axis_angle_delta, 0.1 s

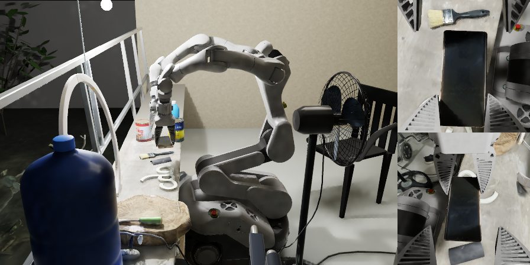R 555 -38 219, -6 51 -86, 99 13 0, 107. L 540 75 176, 2 -14 -99, -99 -14 0, 78. Camera 558 1842 877, -11 -93 -34, -99 11 0

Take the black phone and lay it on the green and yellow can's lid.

right position: -0.3 1.2 -1.7; rotation: 0.96 0.13 -0.24 2.3; gripper: 10.8
left position: 0.0 0.0 0.0; rotation: -0.63 -0.22 0.74 0.1; gripper: 6.8
